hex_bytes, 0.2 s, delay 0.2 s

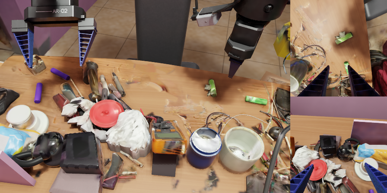R -189 317 351, 3 56 -83, -100 0 -3, 103. L 210 387 399, -4 100 2, 50 0 87, 40. Camera 501, -1 78 63, 100 1 0

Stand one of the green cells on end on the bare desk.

80080080080080080000085B83084281879F9DF9D3
